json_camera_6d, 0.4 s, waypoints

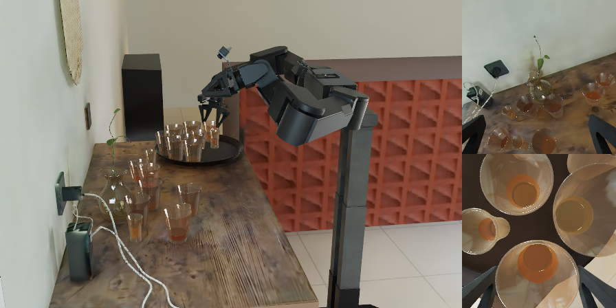R -83 -128 2253, -24 97 7, -76 -23 61, 75. L -70 -180 1599, -93 37 3, 1 -4 100, 99. Camera 737, 0 -94 -34
{"right": {"position": [-0.083, -0.128, 2.253], "rotation": [-0.608, -0.095, -0.788, -0.757, -0.230, 0.611], "gripper": 0.075}, "left": {"position": [-0.070, -0.180, 1.599], "rotation": [-0.375, -0.926, -0.036, 0.013, -0.044, 0.999], "gripper": 0.099}}

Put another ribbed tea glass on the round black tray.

{"right": {"position": [-0.081, -0.123, 2.252], "rotation": [-0.605, -0.078, -0.792, -0.764, -0.222, 0.606], "gripper": 0.065}, "left": {"position": [-0.070, -0.180, 1.599], "rotation": [-0.375, -0.926, -0.036, 0.013, -0.044, 0.999], "gripper": 0.099}}
